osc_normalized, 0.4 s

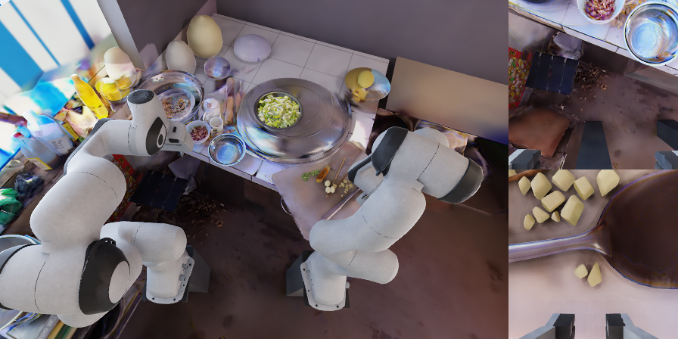R 305 -537 62, 0 0 -100, 54 -84 0, 21. L 329 304 321, 0 1 -100, -3 -100 -1, 78. Camera -176 -14 1142, 48 0 -88, 4 -100 2

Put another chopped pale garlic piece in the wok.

[-0.005, 0.002, -0.006, 0.000, 0.000, 0.000, 0.43, 0.000, 0.000, 0.000, 0.000, 0.000, 0.000, -1.00]
